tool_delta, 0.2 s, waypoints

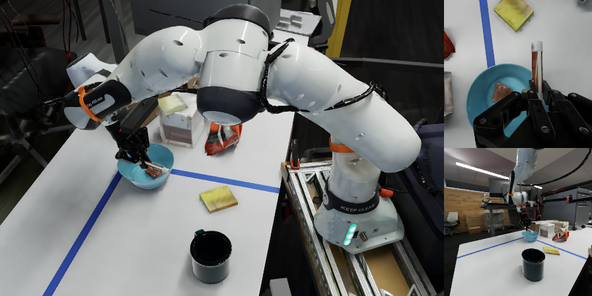R -224 860 907, 38 92 -9, -40 7 -91, 17. Camera 987, 0 66 75, 100 0 0

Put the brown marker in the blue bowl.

R460475508504513485483
